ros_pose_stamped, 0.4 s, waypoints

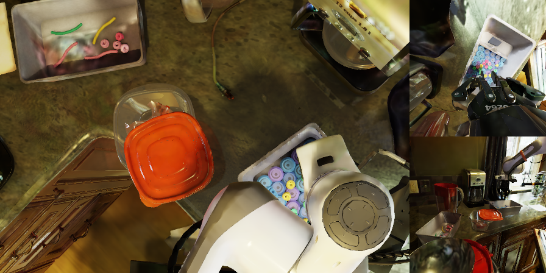R 417 -288 133, -2 -1 -100, -91 41 1, 29. Camera 468 -213 999, 5 16 -99, 6 -99 -16
pose: {position: {x: 0.4173, y: -0.2882, z: 0.1334}, orientation: {x: 0.543, y: -0.840, z: -0.001, w: 0.008}}
gripper: {position: 0.0293}

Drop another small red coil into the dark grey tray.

pose: {position: {x: 0.3952, y: -0.3044, z: 0.1012}, orientation: {x: 0.550, y: -0.835, z: -0.001, w: 0.003}}
gripper: {position: 0.0300}
